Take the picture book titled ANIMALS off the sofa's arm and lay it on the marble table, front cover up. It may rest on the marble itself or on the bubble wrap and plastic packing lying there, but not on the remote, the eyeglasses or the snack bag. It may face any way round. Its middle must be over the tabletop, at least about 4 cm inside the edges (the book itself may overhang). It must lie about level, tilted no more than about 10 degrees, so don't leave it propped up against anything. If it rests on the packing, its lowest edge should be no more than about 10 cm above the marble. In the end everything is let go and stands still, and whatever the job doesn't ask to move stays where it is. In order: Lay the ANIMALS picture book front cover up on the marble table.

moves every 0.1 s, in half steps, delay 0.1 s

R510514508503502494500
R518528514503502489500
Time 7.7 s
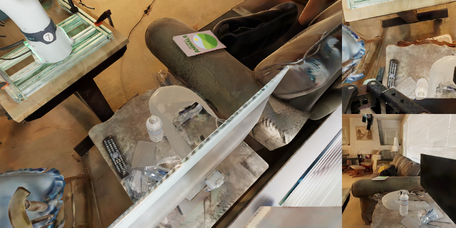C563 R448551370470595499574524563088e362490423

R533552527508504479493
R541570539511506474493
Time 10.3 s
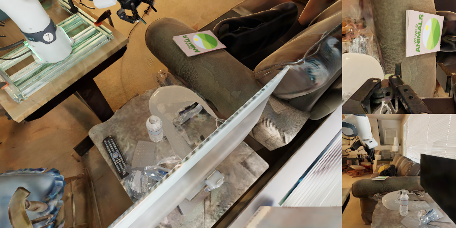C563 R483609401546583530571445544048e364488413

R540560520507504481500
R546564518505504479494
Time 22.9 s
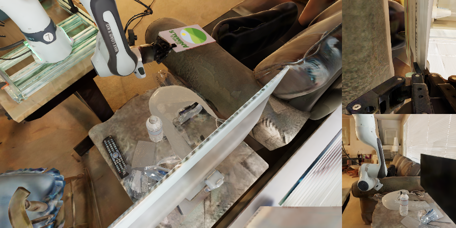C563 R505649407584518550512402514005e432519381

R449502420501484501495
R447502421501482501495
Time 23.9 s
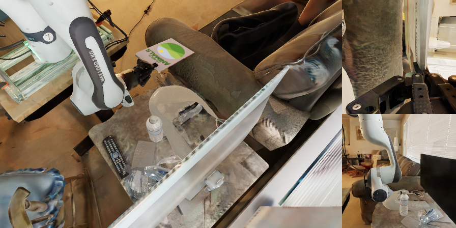C563 R485651382569521569511402519005e427522368

R453510424500476500495
R465510435501482499495
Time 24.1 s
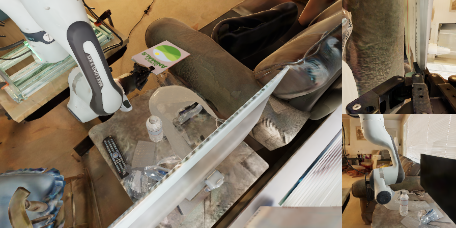C563 R481652378565522572511403520005e426523365

R467512430501482499495
R462514429500478500495
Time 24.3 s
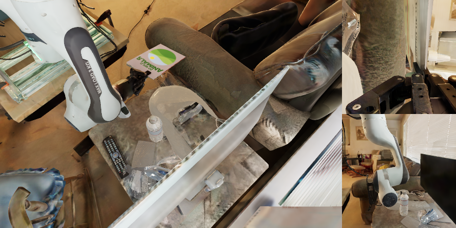C563 R477652373561523576510403521005e426525363

R459516422500474500495
R468512432500480500495
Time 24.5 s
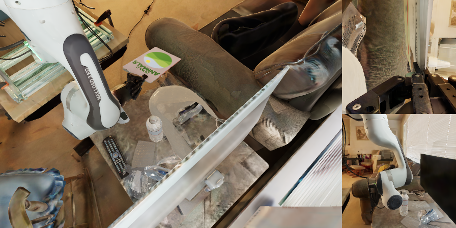C563 R474653368557524579509403522005e425527360

R470516428499478499495
R465518426499476499495
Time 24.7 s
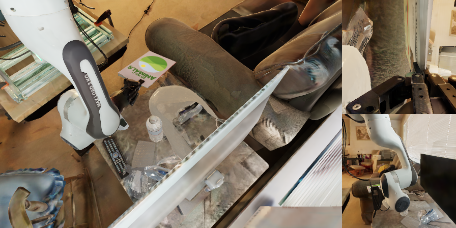C563 R470654363552525582509403524005e425530358

R460520417499472499495
R471516429501478499495
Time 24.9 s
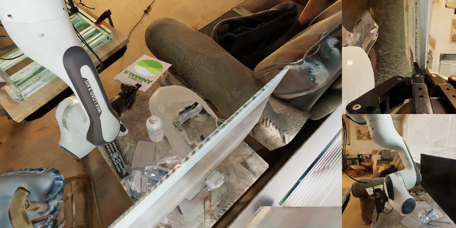C563 R467655359546526585508404525005e425532356

R471520426501476499495
R467522425500474500495
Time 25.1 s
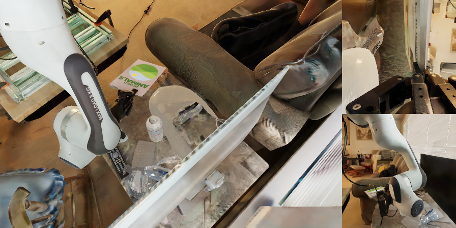C563 R464656354541527587507404527005e425535353

R462524416499468499495
R471520429499476499495
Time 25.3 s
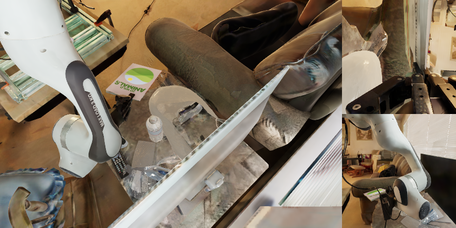C563 R461658349534528590505404528005e424539351

R475530428499476499495
R475540428499476499495
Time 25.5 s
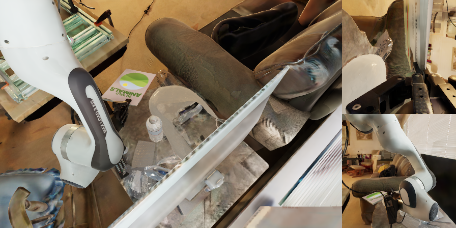C563 R458659344528529591504404529005e424543348

R474546427499474499495
R486566437499480499495
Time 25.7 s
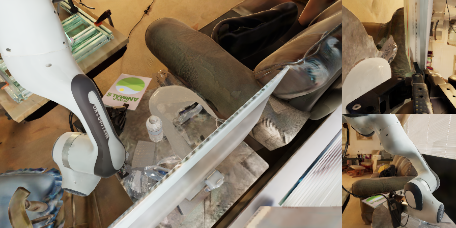C563 R455662339522531593503405531005e423547346

R500582449497486497495
R507572466500492497495
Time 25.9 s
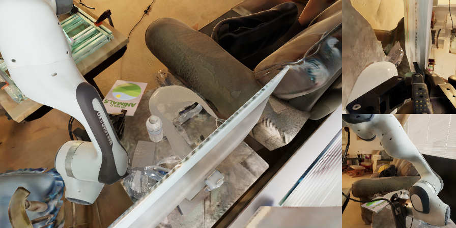C563 R453667334516533593502406533005e423554344

R518578481499496496495
R526584487499500496495
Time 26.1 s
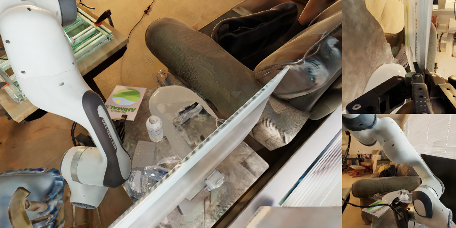C563 R453672333514534593502406534005e423558343

R530588489496504496495
R532592485490506495495
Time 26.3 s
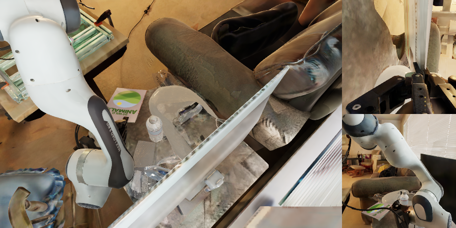C563 R453677333513534593502406534005e423563342

R529568484492506494495
R526554481489508494495
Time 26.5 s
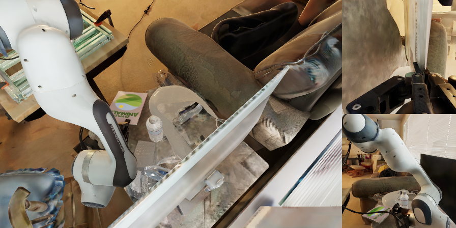C563 R454683333512536593503407536005e423567342

R528544477486508494495
R528546474482508495495
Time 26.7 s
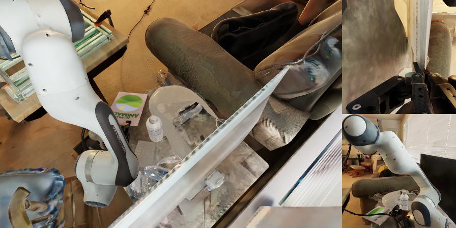C563 R454686333512537592503407537005e423569342

R525554474479508495495
R525552474479508495495
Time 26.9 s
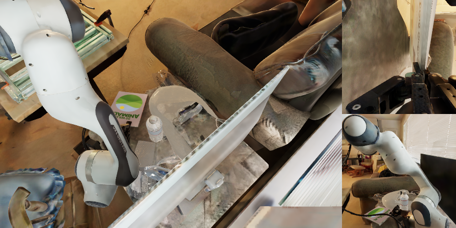C563 R454687333512538592503407538005e423569342

R524558476478508496495
R522558477478508496494
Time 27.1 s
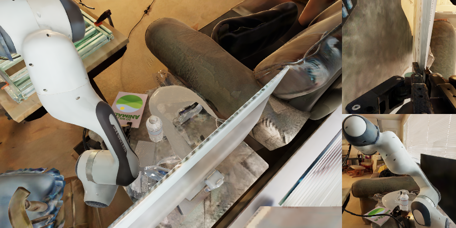C563 R454688332512539591503408539006e423569342

R521560478475508496493
R519554480478508496493
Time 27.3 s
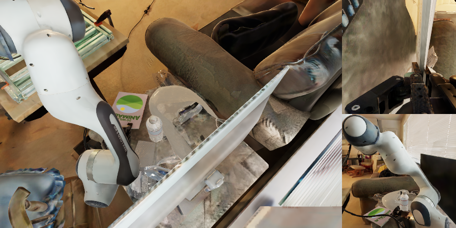C563 R455689332512542590503409541008e423569342

R521554481478508496492
R519552483479508495491
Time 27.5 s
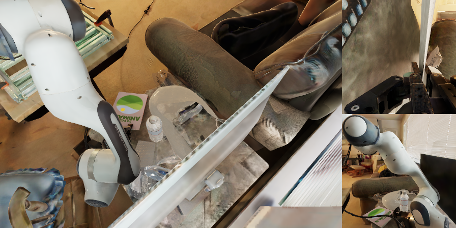C563 R455691331512544589503410544009e423569342

R519554483476508495491
R519550483479508495490
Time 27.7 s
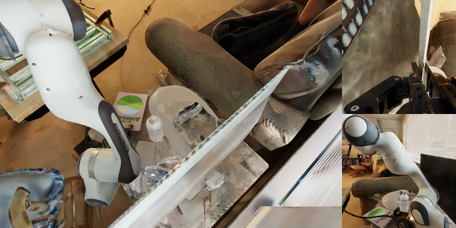C563 R455692331512546588504411545010e424569342

R519544485481508493490
R518538487483506494490
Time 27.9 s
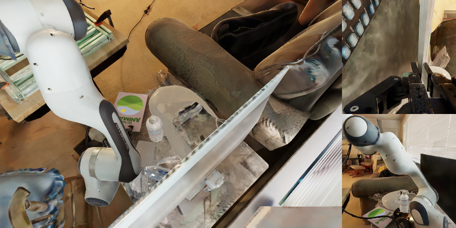C563 R455694330512547587504412547011e424569343

R518534487485506492490
R519532488485506492490
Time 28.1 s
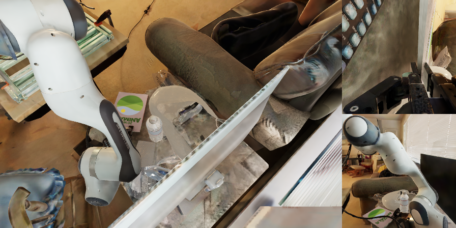C563 R455694330512548587505412548011e424569343

R519532488485506492490
R518528490486506494490
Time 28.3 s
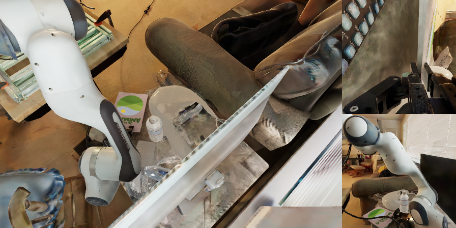C563 R455695330513549586504413549012e424569343

R515522489490506495490
R510512491492504497486
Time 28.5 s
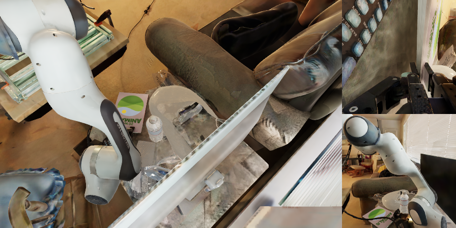C563 R456697330514551585503414551014e425569343

R508504490496504498486
R506500492497502500485
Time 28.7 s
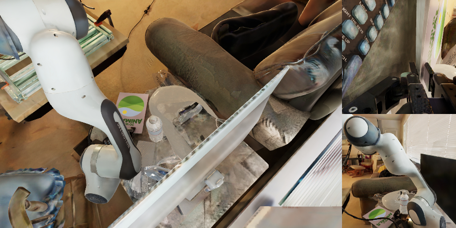C563 R457699330516552584503415553015e425569343

R503498492
R502496493
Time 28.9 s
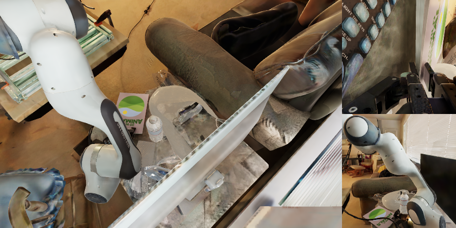C563 R457699329516553583503415553015e425569343

R500498494
hold
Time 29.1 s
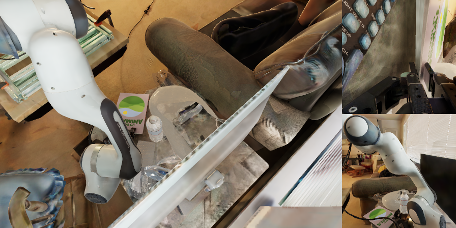C563 R457699329516553583503416553015e425569343

hold
hold
R496496493499500501517
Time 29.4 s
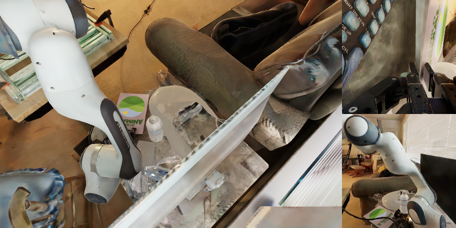C563 R457699329516553583503416554015e425569343

R495494486494500503517
R494486476488502505517
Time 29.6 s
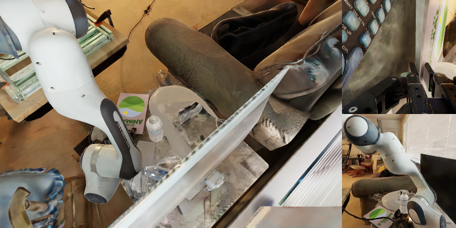C563 R457699328516554583503416554016e425568343

R490474474485502508513
R485460468484502509505
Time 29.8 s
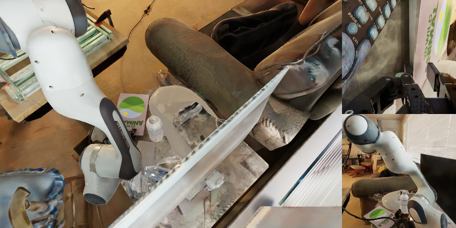C563 R458699325517557580504418558029e425567343

R480446472487502512500
R481418482487502512520
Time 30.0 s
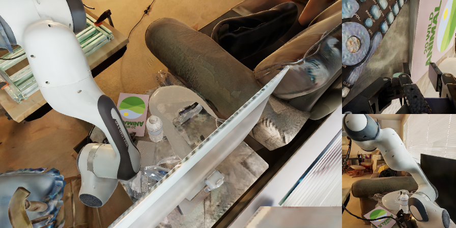C563 R457698320517563576506423563031e425564344

R482396486487502512520
R483376496485502513537
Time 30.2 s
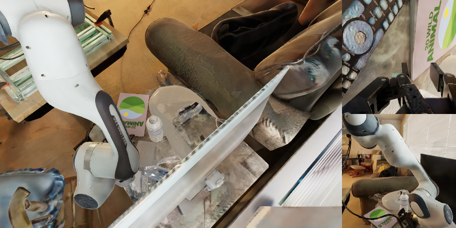C563 R457694316517568572509427567039e426559345

R484364506485502513528
R482372519488500511536
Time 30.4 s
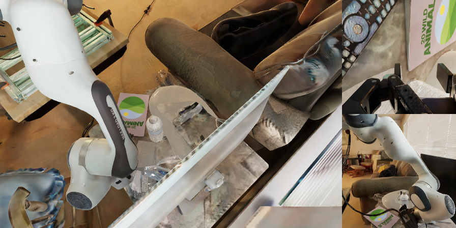C563 R457688313517572567512431571056e427552348

R479386527492496510527
R477420534500494508519
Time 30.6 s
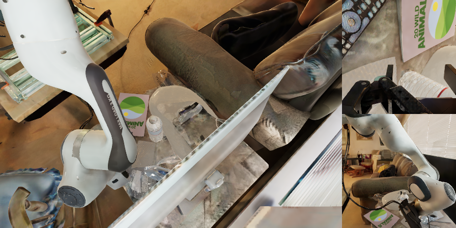C563 R457679311516576562514436575074e427543351

R476450536504494507510
R476472536507494507500
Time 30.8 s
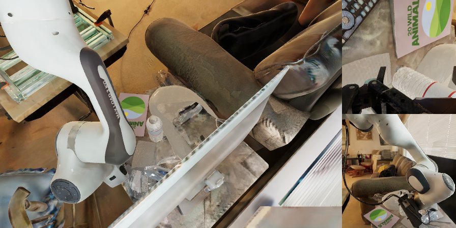C563 R457674311516578560515438577088e427538354

R476484533508494506500
R479486530508494506500
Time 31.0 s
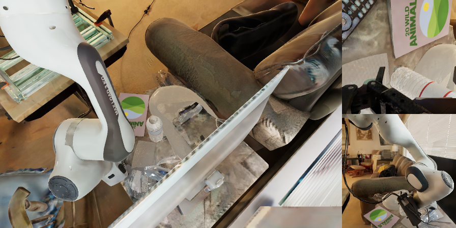C563 R457673312516578560515438577088e427536354

R482484527508494506500
R489482524507494505500
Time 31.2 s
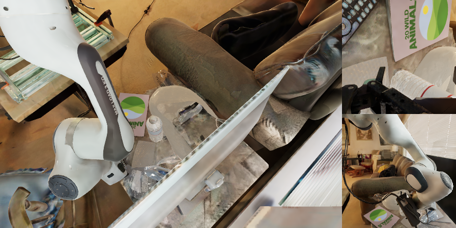C563 R456673313515578561516438577088e427536355

R495482518507496502500
R498484513506498500500
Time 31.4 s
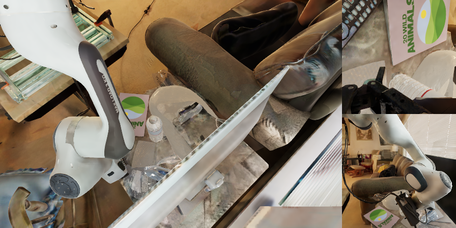C563 R455672314512578562515437576088e427535355

R498488507
R499496501
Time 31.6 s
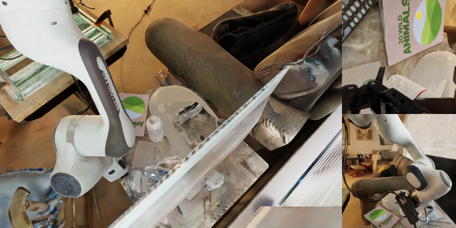C563 R455671315512577563515436576088e427535355

R499500499
hold
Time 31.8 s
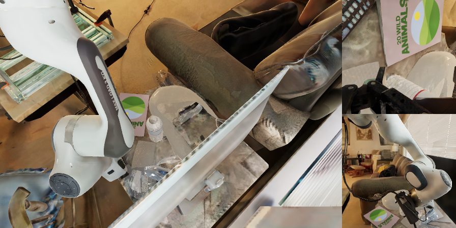C563 R454671315512577563515436575088e426534356

hold
R501504499
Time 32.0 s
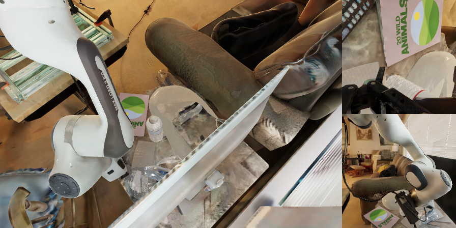C563 R454671315512577563515436575088e426534356

R501504499
R501504499
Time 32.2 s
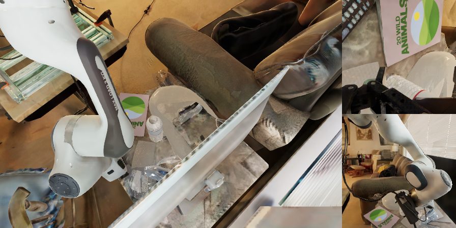C563 R454671315512577563515436575088e426534356

R501504499
R501504499
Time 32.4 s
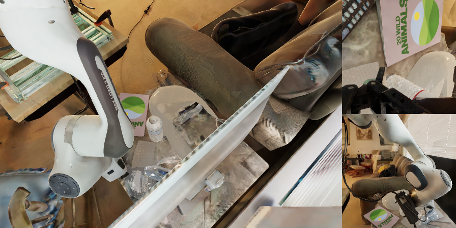C563 R454671315512577563515436575088e426534356

R501504499
R501504499
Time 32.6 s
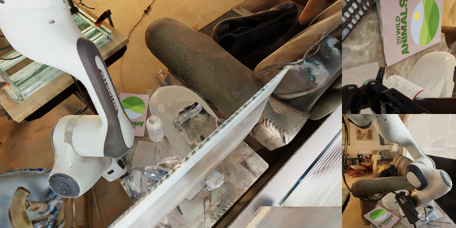C563 R454671315512577563515436575088e426534356

R501504499
R501504499
